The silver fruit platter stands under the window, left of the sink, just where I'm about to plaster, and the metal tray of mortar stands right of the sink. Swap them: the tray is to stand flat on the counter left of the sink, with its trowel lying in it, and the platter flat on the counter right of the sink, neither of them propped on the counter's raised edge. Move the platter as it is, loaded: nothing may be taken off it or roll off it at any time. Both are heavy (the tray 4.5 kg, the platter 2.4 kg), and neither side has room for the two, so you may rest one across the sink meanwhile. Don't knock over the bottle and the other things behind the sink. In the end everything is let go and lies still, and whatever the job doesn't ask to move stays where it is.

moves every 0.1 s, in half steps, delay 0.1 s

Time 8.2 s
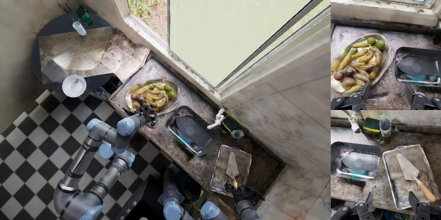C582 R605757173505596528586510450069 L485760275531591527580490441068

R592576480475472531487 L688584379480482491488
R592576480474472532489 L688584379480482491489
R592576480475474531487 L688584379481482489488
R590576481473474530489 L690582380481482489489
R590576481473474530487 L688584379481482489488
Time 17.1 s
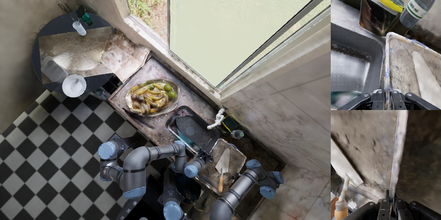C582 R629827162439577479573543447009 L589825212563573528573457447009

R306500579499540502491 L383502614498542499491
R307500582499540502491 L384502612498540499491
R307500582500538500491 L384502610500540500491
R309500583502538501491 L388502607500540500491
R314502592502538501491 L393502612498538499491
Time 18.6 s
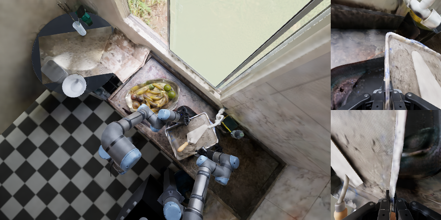C582 R560829215437577512536543417009 L551827278568573493537458417009

R469544574501508503491 L492552562496510498491
R478544549501506503491 L495552535496506500491
R485542533 L498550519496504500491
R489536519 L500544504
R491532511 L502538496
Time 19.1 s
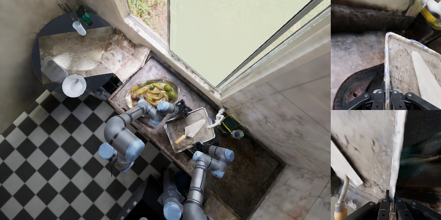C582 R557835223437577514533543416009 L549833287568573490534458416009

R492524507 L503530493
R493516506 L501520492
R493508506 L502514490
R494504504 L502510490
R494502504 L502508490
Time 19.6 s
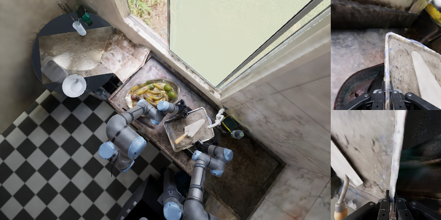C582 R557838224438577515533543416009 L549836288567573490534458416009

R494502504 L502508490
R494500504 L502506490
R494500504 L502506490
R494502504 L502510490
R494504504 L502512490
R494504504502500501521 L502512490496502498521
R494504504502500501521 L502512490496502498521
R494502504502500501521 L500510489496502500521
R496500505501500503521 L500510489496502500521
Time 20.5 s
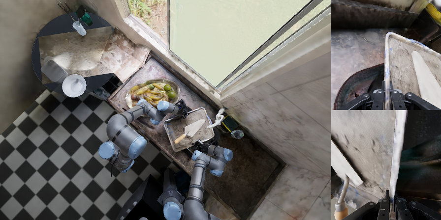C582 R557838224438577515533544416014 L550837288568572490533457416018

R503492499499500502516 L491504491497502503512
R508484497 L486494492
R527458488 L468468503
R544436480 L452442514
R572414458499500502500 L436418550495502506500
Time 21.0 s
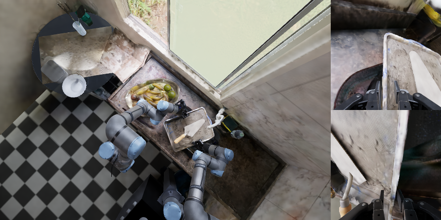C582 R559835224437576515533544416030 L548834288568573489532457416030

R594400437498498504500 L424400582493504510500
R607392419 L415388611491506516500
R613386410498498505500 L410378633490506517500
R597392416 L410382633490508517500
R581398427 L412386627488508517500
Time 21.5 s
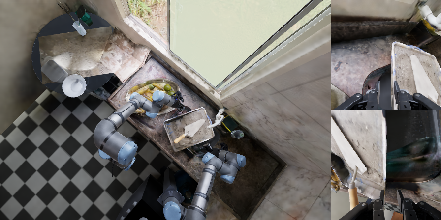C582 R573819214436575514533544416030 L536817303563577486533457416030

R552414447499502502500 L420402609489508515500
R532426464 L430416591490506513500
R506438483503506499500 L436428579490506513500
R486446496503506497500 L439436571492506512500
R446450522508510493500 L436436570490508513500
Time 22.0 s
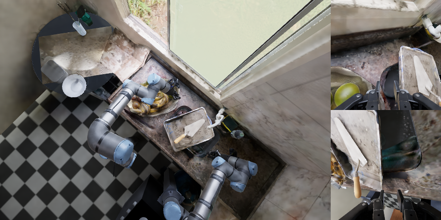C582 R580807208436575516532544416030 L526803319556580480533456417030

R410452545509512491500 L430436567489510515500
R378462566512514488500 L433444555487510514500
R356472580513514486500 L438456545488510512500
R337480593514516484500 L443466534488510512500
R322486602514516484500 L446472526489510510500
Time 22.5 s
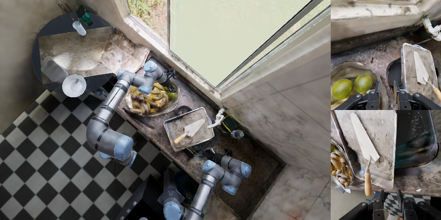C582 R567801215442578523529547416030 L517794328551583475532455417030

R314488607514518484500 L449474521489508510500
R308490611513518482500 L448476518489508510500
R305490612513518482500 L448476518489508510500
R304490613513518482500 L448476518489508510500
R304490613513518482500 L448476518489510510500
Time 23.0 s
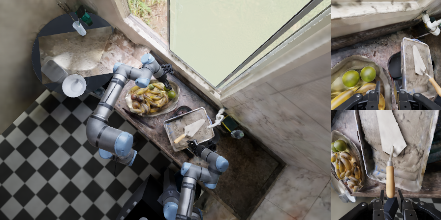C582 R536799234453582534527550417030 L508789332544584469531453417030

R302490613513518482500 L450476519489510510500
R311492608512516483500 L452478518489508510500
R320492603512516483500 L455480517489508510500
R343496590509514484500 L458484514490506508500
R364498579508512486500 L463488514490506507500
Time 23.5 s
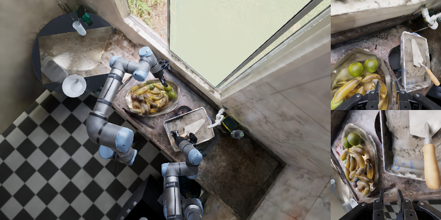C582 R511797249464583542525552418030 L502785335539585464529451418030

R378502572508512488500 L463494514490506507500
R388504568505510489500 L465500515490506507500
R385516575506512487500 L453514522489508510500
R377524583507512485500 L442528531488510512500
R384544588507512485500 L425554545486512516500
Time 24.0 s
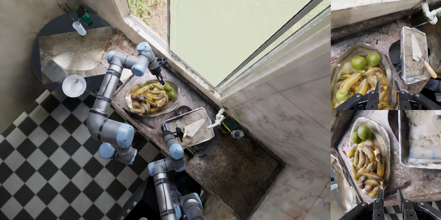C582 R493797260472584547523554419030 L496783337534585459528449418030

R391560591507512485500 L410578558486514520500
R418574579504510486500 L405600565486514520500
R443584569503508488500 L404614567486516520500
R474594554501506492500 L403632570486516520500
R496604544501504494500 L402646572486516520500
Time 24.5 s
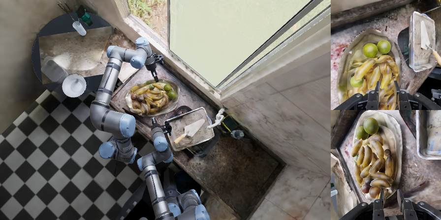C582 R478805273481584551523555419030 L483794346523585453527448419030

R514612537 L400660576486516520500
R525616531 L399668577487516523500
R532610526 L406658572488514521500
R532604521 L416646565489512519500
R527582514 L433616551492510514500
